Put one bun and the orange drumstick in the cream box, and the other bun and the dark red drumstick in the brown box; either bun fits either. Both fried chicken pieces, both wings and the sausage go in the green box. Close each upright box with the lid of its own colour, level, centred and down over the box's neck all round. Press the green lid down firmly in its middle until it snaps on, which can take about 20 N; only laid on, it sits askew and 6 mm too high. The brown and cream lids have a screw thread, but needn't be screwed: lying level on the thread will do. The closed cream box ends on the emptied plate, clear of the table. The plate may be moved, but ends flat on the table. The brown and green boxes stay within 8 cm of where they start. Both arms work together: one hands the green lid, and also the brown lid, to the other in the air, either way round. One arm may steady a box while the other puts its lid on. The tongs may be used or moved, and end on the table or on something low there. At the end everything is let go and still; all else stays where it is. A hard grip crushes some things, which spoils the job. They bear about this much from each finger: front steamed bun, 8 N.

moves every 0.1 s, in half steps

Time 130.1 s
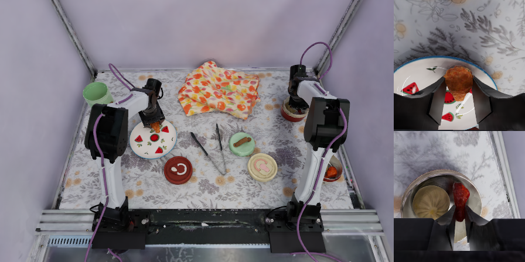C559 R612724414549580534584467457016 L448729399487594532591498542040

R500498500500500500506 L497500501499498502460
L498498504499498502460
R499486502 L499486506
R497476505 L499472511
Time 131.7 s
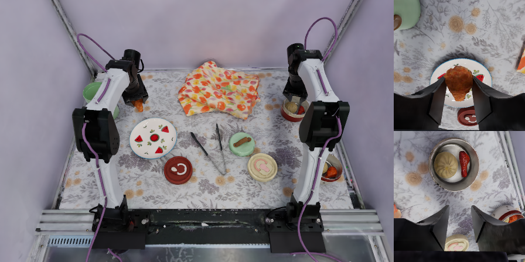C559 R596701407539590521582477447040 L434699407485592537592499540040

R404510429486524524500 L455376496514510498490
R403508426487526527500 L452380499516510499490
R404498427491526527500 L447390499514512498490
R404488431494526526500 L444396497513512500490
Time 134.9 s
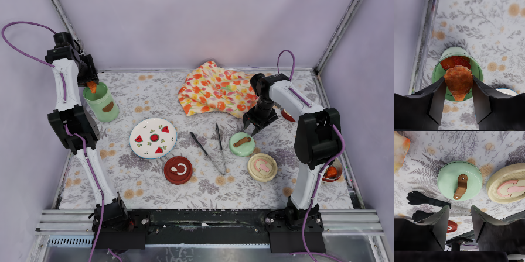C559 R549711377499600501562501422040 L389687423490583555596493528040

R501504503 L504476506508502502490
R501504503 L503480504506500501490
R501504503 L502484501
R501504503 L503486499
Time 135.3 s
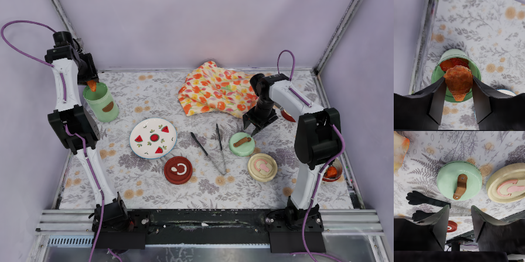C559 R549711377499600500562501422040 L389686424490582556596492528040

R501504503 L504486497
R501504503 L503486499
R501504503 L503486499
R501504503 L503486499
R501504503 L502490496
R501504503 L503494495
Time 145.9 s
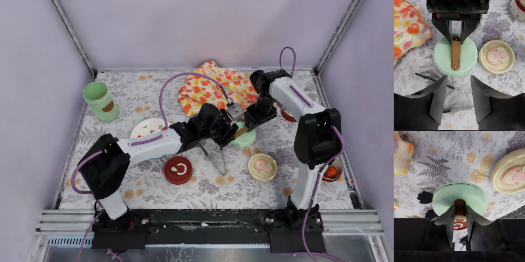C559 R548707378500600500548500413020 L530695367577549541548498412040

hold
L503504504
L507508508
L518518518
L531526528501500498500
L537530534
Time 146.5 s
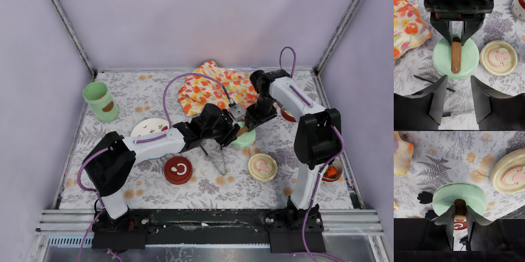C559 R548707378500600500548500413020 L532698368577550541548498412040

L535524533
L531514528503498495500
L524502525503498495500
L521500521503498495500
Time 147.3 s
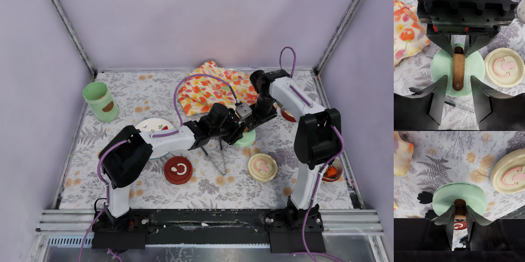C559 R548707378500600500548500413020 L538704373577549541548497413040

L513506511
L514504511
L513502511
L510500507
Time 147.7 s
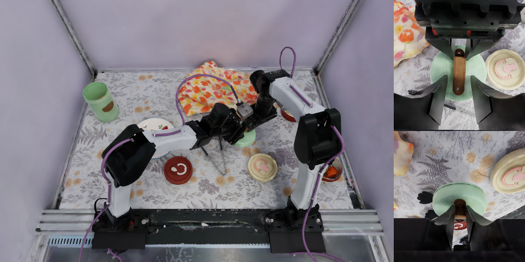C559 R548707378500600500548500413020 L540705374577549541548497413040

L506498505
L506498505
L505498504
L505498504
L505498504
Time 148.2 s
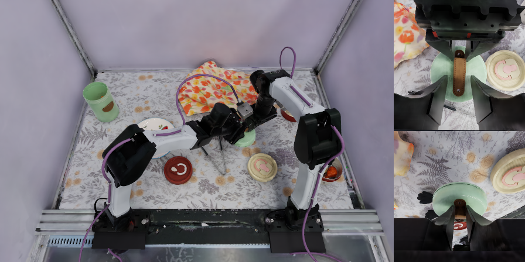C559 R548707378500600500548500413020 L540704374577548541548497413040

L503500504
L502500501
hold
L500500500500500500460
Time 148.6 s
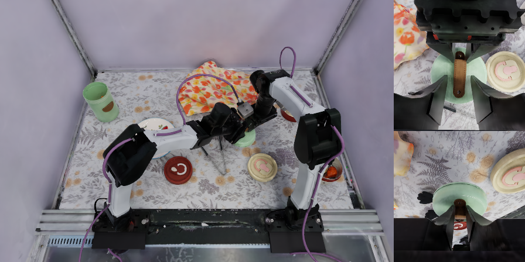C559 R548707378500600500548500413020 L540704375577548542549497413033

L500500500500500500460
L500500500500500500474
L500500500500500500481
L500500500500500500481
L500500500500500500481
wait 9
R500500500500500500517
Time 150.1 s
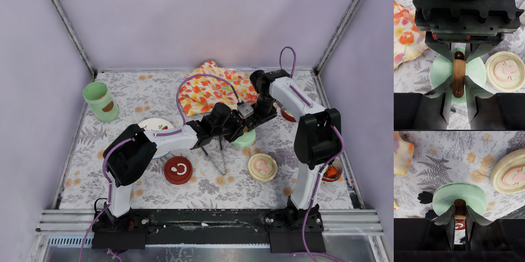C559 R548707378500600500549500413020 L541704374578548541548497413020

R500500500500500500517
R500500500500500500515
hold
hold
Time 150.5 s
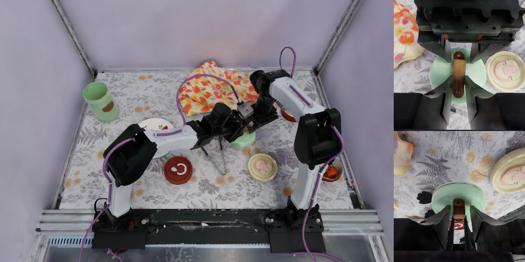C559 R548707378500600500549500413036 L540704375577548542549497413020

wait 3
R501498503
R505488504
R508478506
R521462512
R534452517
R557454519 L498498499
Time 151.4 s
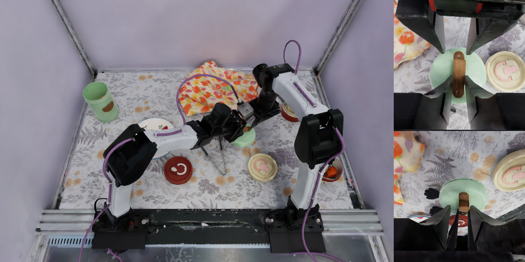C559 R549702381499600503549503413036 L540704375577548542549497413020

R573464515495498496500
R582480496495494491500 L489498495
R587490480497490488500 L480500490
R587498458502484483500 L465498485
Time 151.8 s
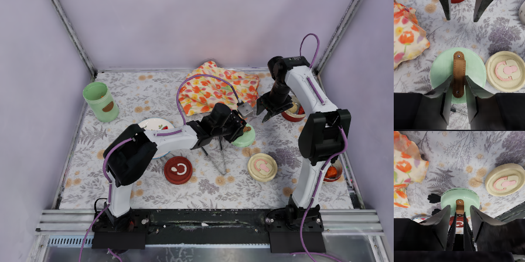C559 R561698384500600502548502413036 L540706374577549541549497413020

R591500442506482478500 L449496482502496501490
R580494441513482478500 L444482482
R580488450520480477492 L437458496505492494490
R581494457523480476492 L432448507508488493490
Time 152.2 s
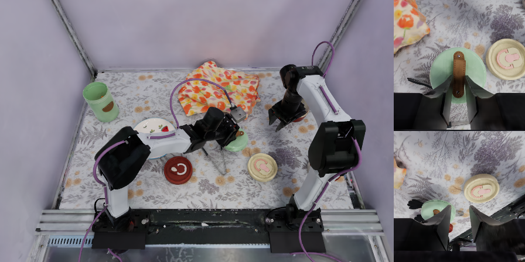C559 R572698373508600503555499416031 L532706371575551542550497414020

R581504457521482475494 L427452513505486494490
R585506457521482475500 L420454519504482497490
R585506459524482474500 L417456524503478499490
R579504465521482475500 L416464521500478500490
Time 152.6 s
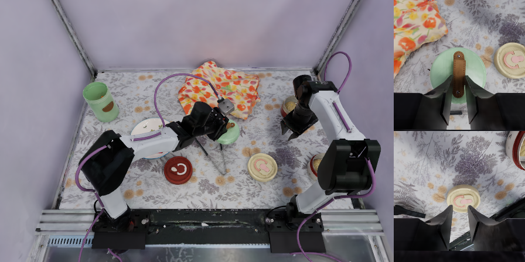C559 R582699364515598511561500421028 L523698376573546550557498418020

R578504467521482475500 L411470519498476504490
R577504471521482475500 L405476516496474505490
R580510463521482475500 L401478516493474505490
R560506478517486479500 L423488507493480505490
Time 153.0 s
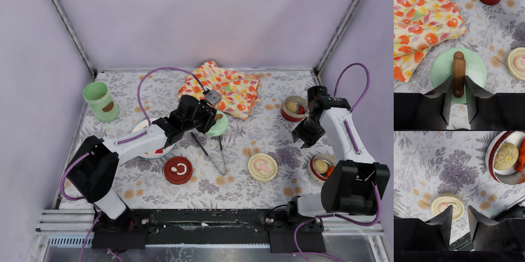C559 R592700356521596519566501425028 L511692381567545559567499426020

R562504477518484477500 L423488507493480505490
R568506475519482478500 L424492505493480505490
R583514458520482477500 L413486509493478505490
R589508454524480474500 L403478513494474504490
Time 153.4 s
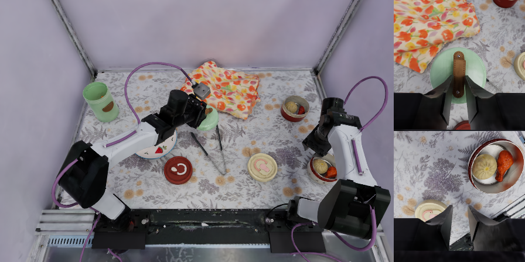C559 R602702349527592526569500428028 L502688385561545565574499432020

R583506462526476475500 L400474514494472504490
R579508465525472476500 L401476512494472504490
R557506483519476480500 L425486503494480504490
R555506487519474480500 L427484504494480504490
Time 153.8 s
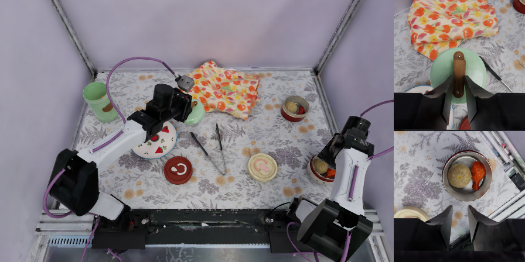C559 R612703340533588535572500430028 L490684388552546572581499442020

R555506487520472481500 L423478507495478502490
R568510475523474480500 L412468513495474502490
R552502485520478483500 L430466511497480501490
R545498495520474483500 L431462509500480500490
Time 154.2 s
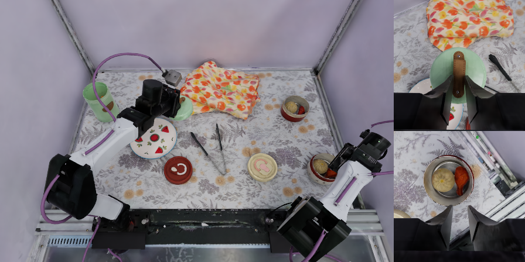C559 R621705333536584541575500433028 L479681391544548576587498451020

R543500499520470483500 L429464508500480500490
R546504491520476483500 L422470509497478501490
R541502493517480484500 L411466514500476500490
R528496507517478484500 L411464514500474500490
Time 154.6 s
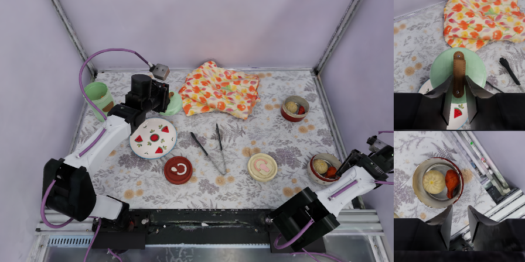C559 R627705330536580549580501439028 L467677395535548580592499461020

R523496511516480486500 L409468513500474500490
R517498511512484488500 L409470513500474500490
R512500512510488489500 L408472515500474500490
R508500515509490491500 L412476513498476499490
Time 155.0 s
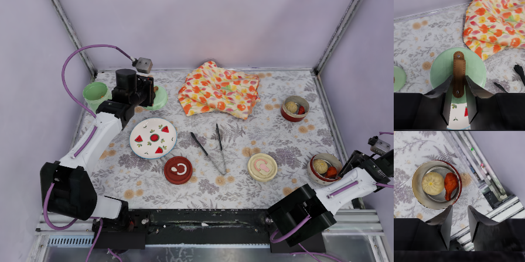C559 R628705330535577553583501444028 L453674399523548585597499474020

R507502512508494493500 L411480514497476501490
R507500512507494495500 L410488516497476501490
R508500511505496494500 L422498513497478501490
R508500511505496494500 L422512518495478502490
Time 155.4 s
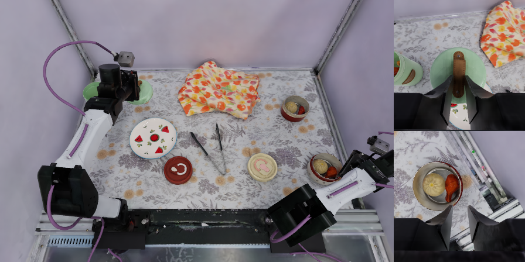C559 R628705331535576555584501446028 L440671402512546588599499487020

R508500506504498495500 L426520520493478501490
R505498504 L427520522496478500490
R504496502 L441514516497482501490
L451508514500486500490
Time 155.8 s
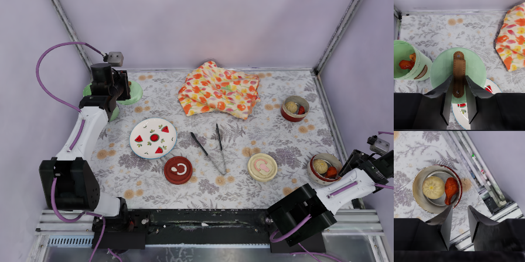C559 R629705332535574557584500446028 L430674405503549587600499497020

L460502514502488501490
L463502517503488499490
L465502516503490499490
L472498515503490499490
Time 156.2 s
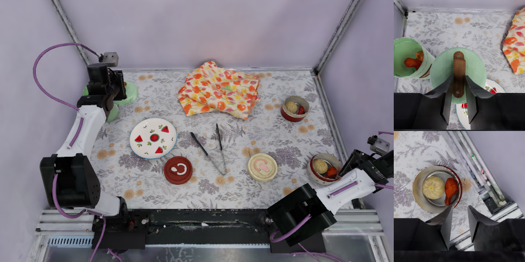C559 R629705332536574557584500446028 L425676406499550586600499501020

L475496515504492500490
L478494514504492500490
L476496513504492500490
L474498512503492499490
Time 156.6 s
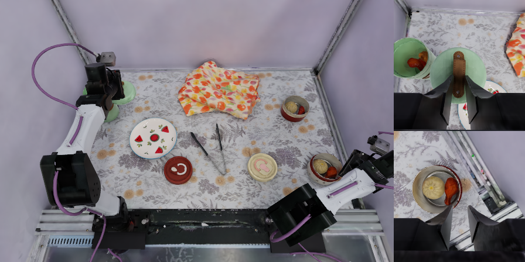C559 R629705331536574557584500446028 L423677407497550587600499504020

L479498512503494499490
L484496510502494501490
L491492509
L495490506
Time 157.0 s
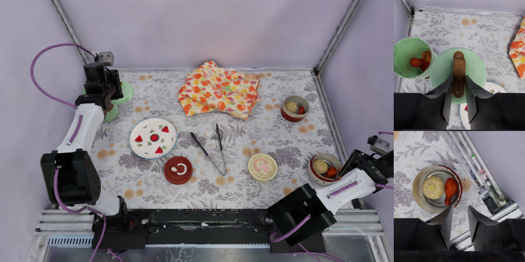C559 R629705331536574557584500446028 L420677408496550586600499506020

L495492506
L496496505
L496496503
L498498504
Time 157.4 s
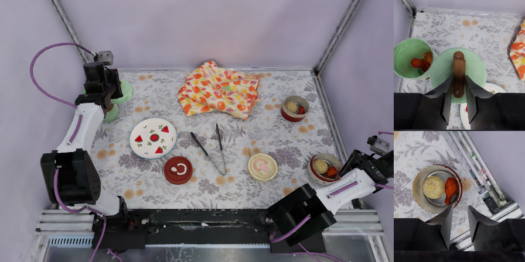C559 R629705331535575556584501446028 L420677408495550587600499507020

hold
hold
hold
hold
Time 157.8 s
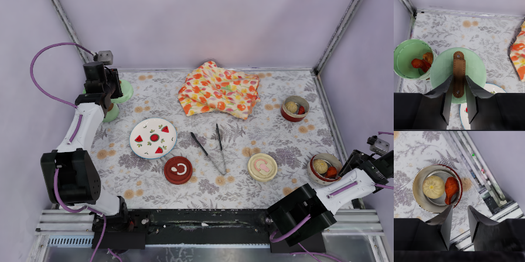C559 R629705331535575556584501446028 L420676409494549587600499507020

hold
R512522517 L493500501503500499490
R521544535 L487500500
R534566550 L481500502
R526556542 L485504499
R524544527502506496500 L470506501502504501490
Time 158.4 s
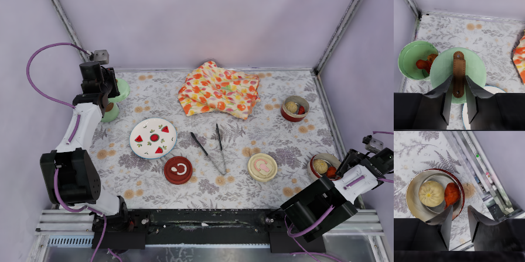C559 R631714336532577555585502448028 L416675409492548588600499510020

R521530517504506491500 L457508506504506500490
R517522515504504491500 L433508510508506502490
R510526512503504495500 L421510512508508502490
R506522510 L440512509507510504490
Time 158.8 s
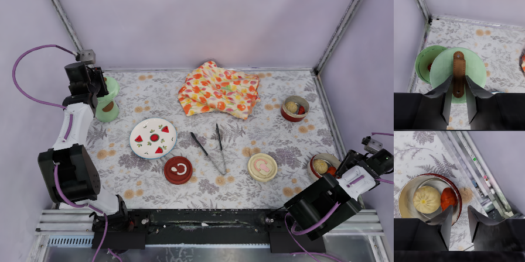C559 R633717337535575556585500447028 L404675410489544589599497513020

R503518508 L444512510507514504490
R501514507 L443508512509514504490
R499512506 L462508510507514504490
R500512504 L463514511506512505490
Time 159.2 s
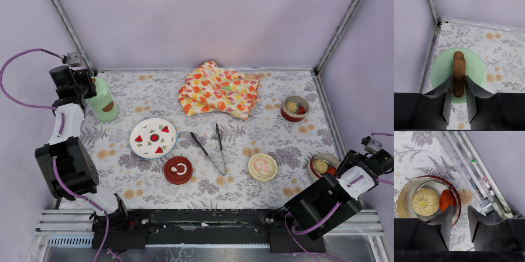C559 R634717337536574556584499446028 L393677412489542590599497513020

R498514504 L472514513506514505490
R498512504 L480522513506514505490
R499506502 L484532510505512504490
L499534506503510504490
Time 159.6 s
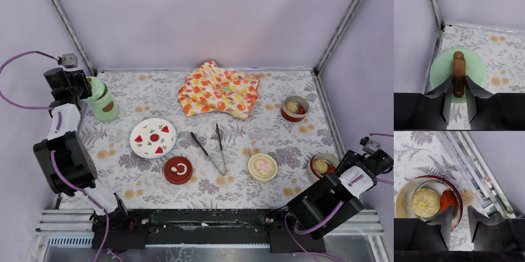C559 R633719338536575556584500446028 L388679414490538592599498512020

L510536503501512503490
R500500500500500500472 L513538495499510502490
R498500499500500500472 L512538493497510501490
R498500499500500500483 L512532493496508500490
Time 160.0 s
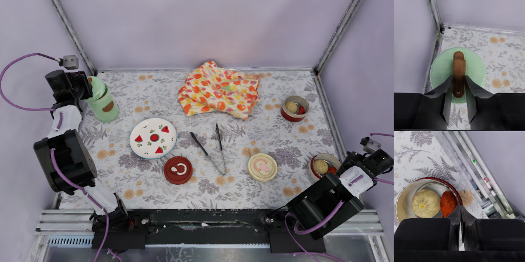C559 R634719338537575556584500445002 L388681415491536593599498510020

L511528492496508500490
L511526492495508502490
R498500499 L511528492495508502490
R501492503 L509526495494506499490
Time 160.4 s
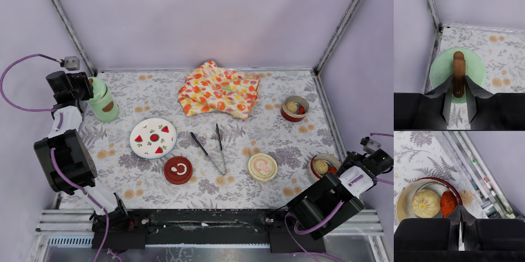C559 R634719338537575556584500445002 L389682415493536593600498508020

R505486504 L506520501496504500490
R505464507 L503514508
R509442509500498500499 L501516512
R505414513502494501499 L501516512
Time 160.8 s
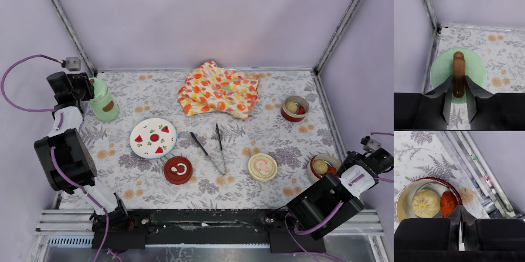C559 R633717337535576554584500445002 L390683415494536593600498507020

R503390517504492497499 L501514512
R498396517504490495499 L500514509494500499490
R478400518504486497499 L500512509494500499490
R462406519503484499499 L501512507494498499490
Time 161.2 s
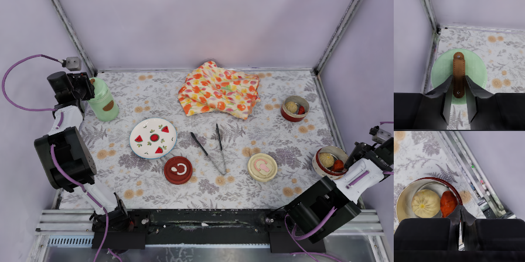C559 R633704340534576556585500448002 L389683417495535593600498506020

R456408521502482501499 L502512505494498499490
R446410525504482497498 L501510503494498499490
R439416526504482497498 L501510503494498499490
R438430521504486500498 L501510503494498499490
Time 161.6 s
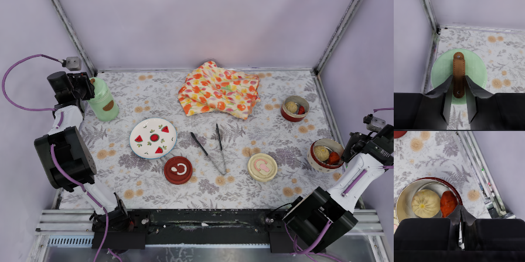C559 R625694344528576559591499458002 L389683417495535593600498506020

R434438521504488500498 L501512503494498499490
R431442522504490500499 L502514501494498499490
R427446527504490500499 L501514498494498499490
R424446528507490499499 L500518496494498499490
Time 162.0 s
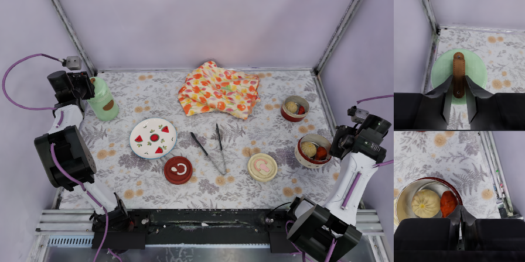C559 R612690348521577560595500467002 L389683417495535593600498506020

R426450528507494499498 L501520494494498499490
R426454528507494499499 L499524493494498499490
R425458530507494499499 L499524493494498499490
R427460531510496498498 L499526493494498499490
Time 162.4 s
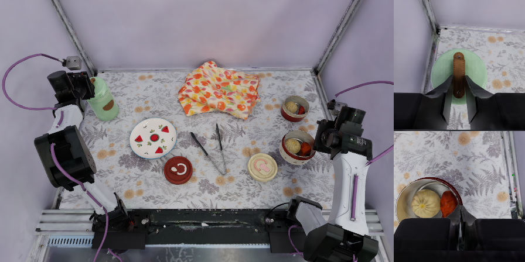C559 R600688351515578561597500477002 L389684417495535593600498506020

R428460534510496498498 L501528494494498499490
R428460534512496499498 L501528494494498499490
R429462537512496499498 L500528491494498499490
R438466536512498499498 L500528491494498499490
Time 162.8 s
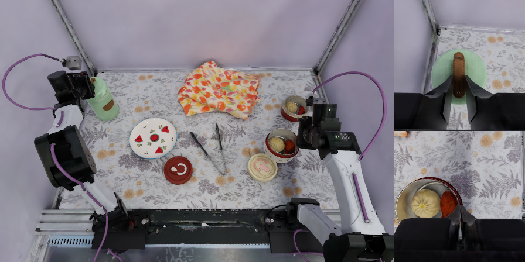C559 R584688355508578562599499488002 L389684418495535593600498506020

R436468540511498501498 L500528491494498499490
R433466545513498500498 L500528491494498499490
R426464551517496502498 L500526491494498499490
R449462546519500502498 L500526491492498498490
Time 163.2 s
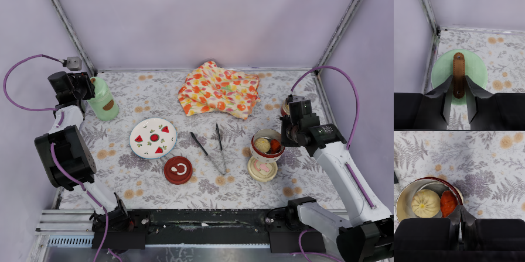C559 R572690357504580560600498496002 L389684418495534594600499506020

R448462548520500505498 L500524491492498498490
R441460552520498505498 L500524491490498497490
R421462557519492502498 L502522492492498498490
R433460552518492504498 L504522493493500496490
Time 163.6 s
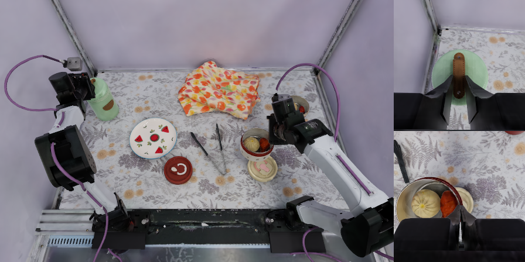C559 R562691360500580560600498503002 L389684418494534594600499507020

R434462553520494505498 L504518493493500496490
R433462554519494507498 L502518492493500496490
R426462555519492507498 L504518493493500496490
R410466556518488509498 L504518493493500496490
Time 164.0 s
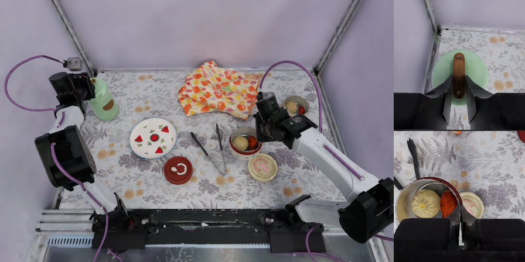C559 R552693363496580559599497511002 L389684418494534594600499507020

R409468558518488509498 L504518493493500496490
R405466558520488510498 L504518493493500496490
R428462552520492510498 L504518493493500496490
R426462551520492510498 L504518493493500496490
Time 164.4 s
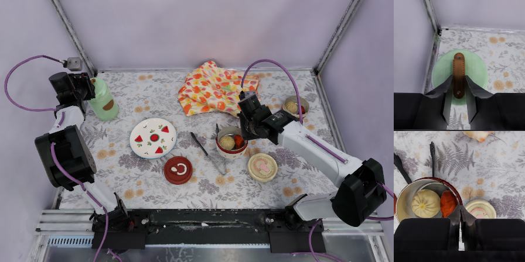C559 R541695366490580559598498519002 L389684418494534594600499507020

R423462554518490509498 L502518492493500496490
R403466557518486509498 L502518492493500496490
R422466551517488511499 L504518493493500496490
R421468548517488511499 L504518493493500496490
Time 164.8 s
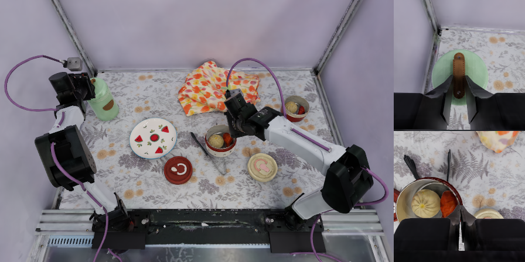C559 R530697370486580559597498526002 L389684418494534594600499507020

R417466546515486510498 L504518493493500496490
R397468552515480510498 L504518493493500496490
R413468547515482510498 L504518493493500496490
R415470543515480510498 L504518493493500496490
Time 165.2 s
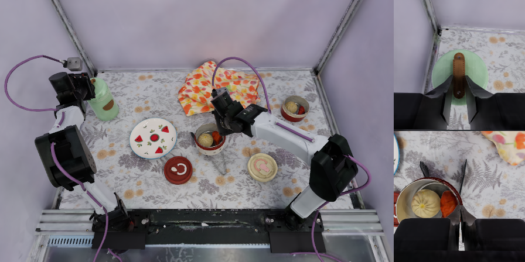C559 R519699373482580558594498533002 L389684418494534594600499507020

R413468542514478511498 L502518492493500496490
R400466545514476511498 L504518493493500496490
R389472546514474511498 L504518493493500496490
R390476544513472511498 L504518493493500496490
